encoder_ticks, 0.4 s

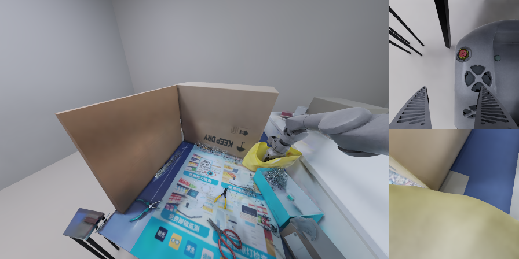R joints 45 -39 -146 -36 115 -48 23, 627 -503 64, 26 1 -97, -1 -100 -1, 30. L joints 106 3 -5 -97 -2 26 -5, 31 278 -290, 26 0 -97, 1 -100 1, 119. Base. Camera 46 23 668, 87 0 -49, 0 -100 1
2558,1599,384,1643,3356,1507,2312,30,3254,2084,1991,945,2023,2344,1990,119,0,0,2048

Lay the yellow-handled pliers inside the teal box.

2702,1518,365,1469,3354,1482,2227,31,3254,2084,1991,945,2023,2344,1990,119,0,0,2048
